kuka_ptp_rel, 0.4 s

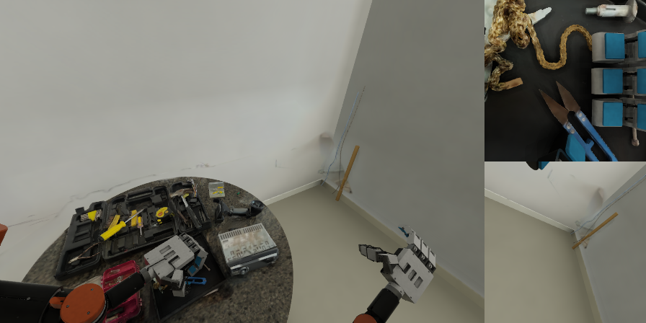R joints 114 -88 22 30 -64 -105 -10, 561 -507 45, 70 11 -71, -12 99 3, 142, tips -101 -34 150, -164 -200 127, -135 -219 125, -105 -237 123. L joints -140 -69 14 93 52 -45 72, 468 178 7, -1 6 -100, 98 -18 -2, 18, tips -99 70 133, -89 100 125, -63 113 122, -35 126 115. Torso joints 500. Base. Camera 122 -1 719, 83 0 -55, 0 -100 0

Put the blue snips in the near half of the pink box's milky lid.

L: PTP_REL {A1 0.21, A2 0.10, A3 0.06, A4 0.08, A5 0.21, A6 -0.08, A7 -0.06}
L: GRIP(13.7)
L: SET_thumb({thumb_x 0.4, thumb_y 1.4, thumb_z -1.0})
L: SET_index({index_x 3.1, index_y -5.0, index_z -4.3})
L: SET_middle({middle_x 3.1, middle_y -5.5, middle_z -4.9})
L: SET_ring({ring_x 3.0, ring_y -6.0, ring_z -6.3})
SET_base({forward 0.0, left 0.0, turn_left 0.04})
